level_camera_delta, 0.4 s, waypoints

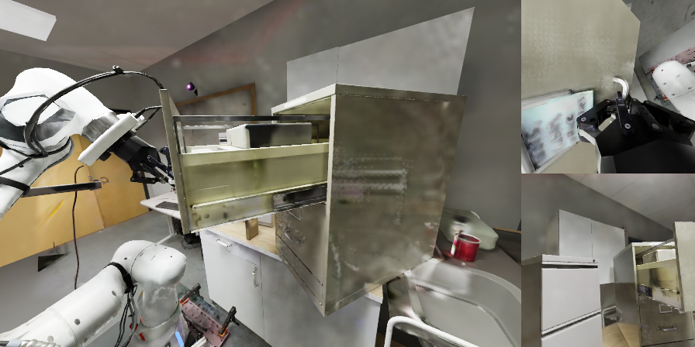R -264 121 472, 60 76 23, -70 64 -30, 12. Camera 651, -1 23 97, 100 5 0

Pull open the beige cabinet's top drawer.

R490489501500501501516
